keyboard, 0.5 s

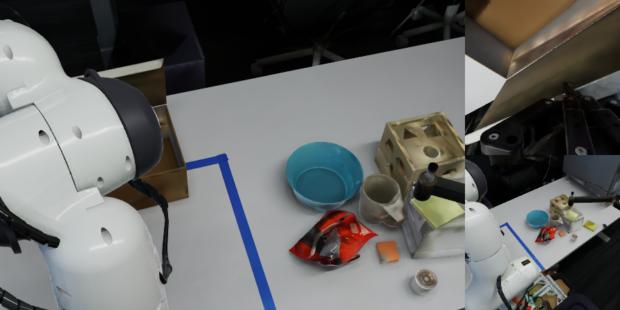R -380 828 815, 30 85 43, -88 7 46, 0. Camera 1129, 0 79 62, 100 0 0

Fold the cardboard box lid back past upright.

> a18 f47 w100 i1 q22 l4
